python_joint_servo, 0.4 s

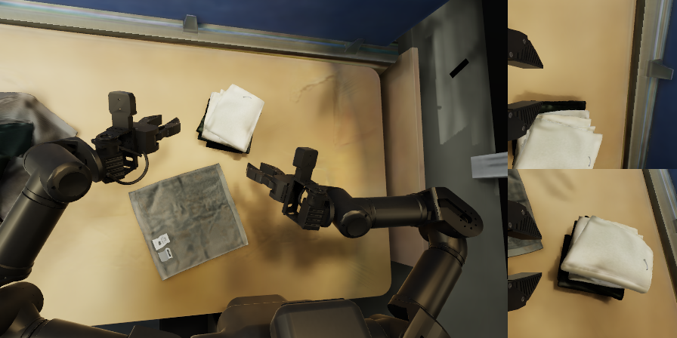R joints -83 -50 96 -138 -137 -10 -66, 390 -13 173, 44 34 -83, 7 -94 -34, 43. L joints -54 72 -47 -105 122 52 29, 516 239 177, 48 -40 -78, -21 -92 34, 42. Camera 306 215 1018, 9 -25 -96, -2 -97 25
right.servo_j([-1.448, -0.877, 1.673, -2.414, -2.400, -0.166, -1.147])
right.gripper.move(0.043)
left.servo_j([-0.935, 1.265, -0.823, -1.837, 2.125, 0.911, 0.498])
left.gripper.move(0.042)

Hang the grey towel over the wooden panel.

right.servo_j([-1.305, -0.904, 1.736, -2.532, -2.157, -0.156, -1.134])
left.servo_j([-0.737, 1.608, -0.843, -2.057, 2.043, 0.572, 0.231])
left.gripper.move(0.043)
